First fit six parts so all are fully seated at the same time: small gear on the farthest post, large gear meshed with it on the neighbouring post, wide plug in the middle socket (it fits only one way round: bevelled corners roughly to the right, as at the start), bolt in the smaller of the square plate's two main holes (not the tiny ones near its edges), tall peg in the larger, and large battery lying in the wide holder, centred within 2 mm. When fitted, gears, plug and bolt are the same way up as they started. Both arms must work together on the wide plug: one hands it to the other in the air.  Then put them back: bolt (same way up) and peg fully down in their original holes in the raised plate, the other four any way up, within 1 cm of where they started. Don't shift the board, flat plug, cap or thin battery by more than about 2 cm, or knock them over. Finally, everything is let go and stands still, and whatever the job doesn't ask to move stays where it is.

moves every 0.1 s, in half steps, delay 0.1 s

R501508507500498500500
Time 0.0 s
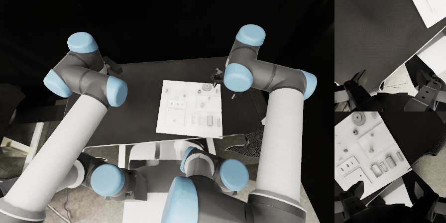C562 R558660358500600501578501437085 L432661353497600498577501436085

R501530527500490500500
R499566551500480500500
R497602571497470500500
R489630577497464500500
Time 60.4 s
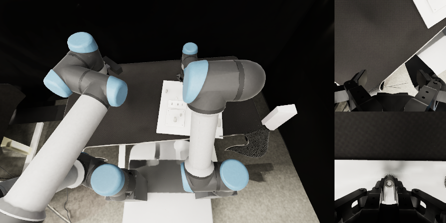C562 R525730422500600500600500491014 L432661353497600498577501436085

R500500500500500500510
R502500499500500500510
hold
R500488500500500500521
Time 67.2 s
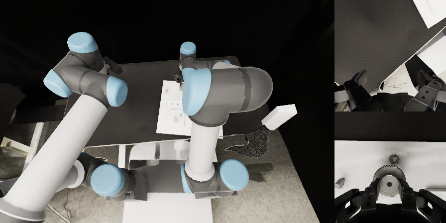C562 R521721413501600500600499491031 L432661353497600498577501436085

hold
R500506500
R500508500
R500512500
R500512497
R500512497
R499512496498502501490
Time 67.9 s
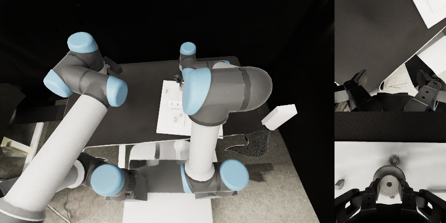C562 R521722414501600501600499491031 L432661353497600498577501436085

R499514496
R500514497
R500514497
R502514496
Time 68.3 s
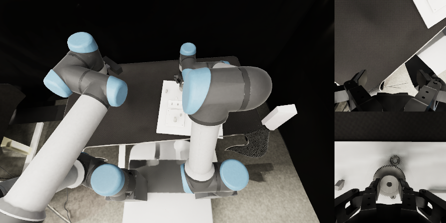C562 R521723414500600500600500490031 L432661353497600498577501436085

R502514496
R502514496
R500514497
R500514497
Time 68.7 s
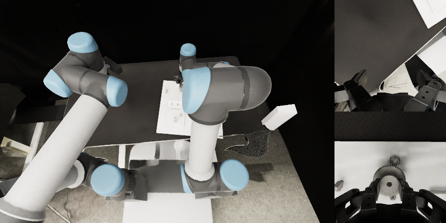C562 R521724414500600501600500490031 L432661353497600498577501436085

R500514497
R502512496
R502514496
R502514496
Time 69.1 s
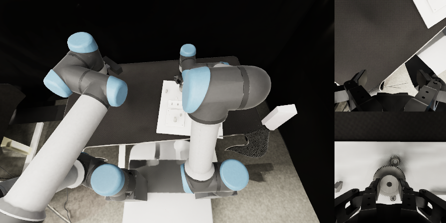C562 R521724414500600500600500490031 L432661353497600498577501436085

R500512497
R501510494
R501510494
R501510494
R500508497
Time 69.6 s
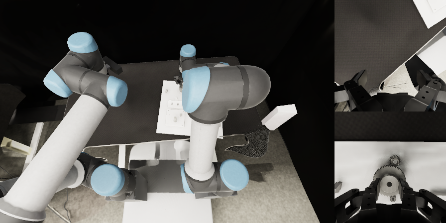C562 R521725414500600500600500490031 L432661353497600498577501436085

R500506497
R500506497
R500506497
R500506497
R500506497
R500506497
R500506497
R500506497
R500506497
R500506497
R500506497
R500508497
R500508497
R500508497
R500508497
R500508497
R500508497
R500508497
R500508497
R500508497
R500508497
R500508497
R500508497
R500508497
R500508497
R500504497
R500502497
R500500497
R500496497
R500496497
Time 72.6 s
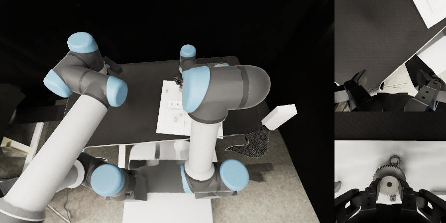C562 R521725413500600500600500490031 L432661353497600498577501436085

R502496499500498500490
R502500499
hold
R500502500
